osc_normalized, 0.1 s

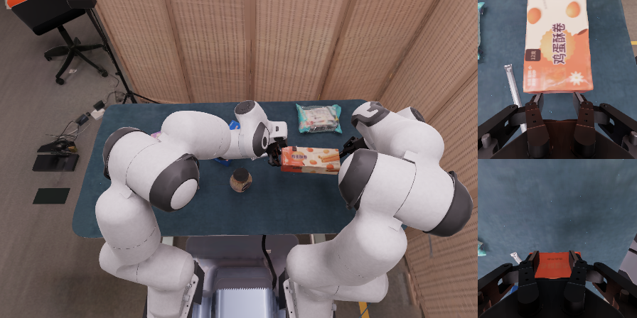R 450 -382 157, 1 42 -91, -100 2 -1, 45. L 452 -128 157, -1 -42 -91, -100 1 0, 45. Camera -124 -10 1124, 50 4 -86, 6 -100 -1

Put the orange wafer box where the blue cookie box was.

[-0.003, -0.085, -0.003, 0.003, 0.006, -0.021, -0.06, 0.008, -0.084, -0.005, 0.006, -0.004, -0.022, -0.06]
